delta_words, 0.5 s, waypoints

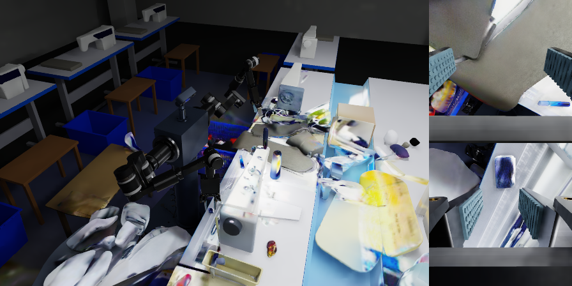R -22 1224 1202, 0 100 0, 99 0 10, 39. L 298 1083 1928, 26 95 -14, 22 -20 -96, 84. Base. Camera 1285, 0 56 83, 100 0 0

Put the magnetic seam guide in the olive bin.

R right 4 down 46 away 22 ccw 1 open 1 L right 0 tipaway 0 B500500499
